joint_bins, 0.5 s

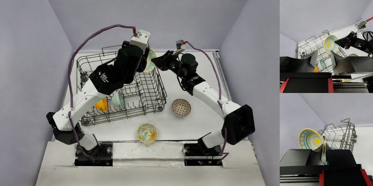R joints 26 84 65 18 -14 36, 394 -30 330, 75 66 -2, 52 -59 -62, 5. L joints -56 87 115 -49 -41 -6, 305 62 454, 94 -21 -27, -25 -96 -14, 47. Camera -172 46 966, 50 0 -87, -1 -100 0

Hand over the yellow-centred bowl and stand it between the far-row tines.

128 128 128 130 129 128 0 141 125 102 152 140 132 146
